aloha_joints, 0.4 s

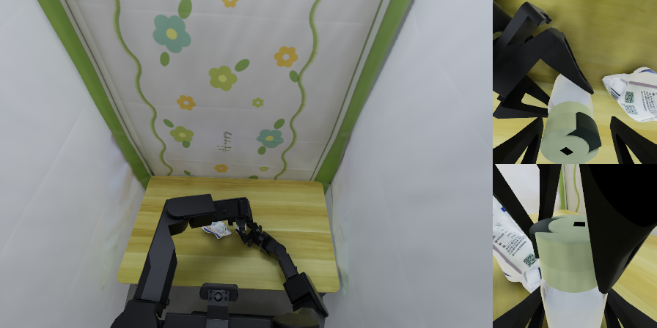R joints -21 18 32 -70 -20 32 -7, 490 -30 42, 58 81 -8, 82 -58 0, 52. L joints 83 1 -107 66 -36 -70 34, 487 -24 95, 1 3 -100, -18 98 3, 65. Camera -43 -70 1219, 62 2 -78, 4 -100 1
[1.456, 0.010, -1.865, 1.154, -0.627, -1.220, 0.595, 0.65, -0.368, 0.308, 0.566, -1.217, -0.347, 0.564, -0.118, 0.52]

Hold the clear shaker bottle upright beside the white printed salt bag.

[1.274, 0.018, -1.404, 0.997, -0.389, -1.556, 0.027, 0.67, -0.368, 0.308, 0.566, -1.217, -0.347, 0.564, -0.118, 0.12]
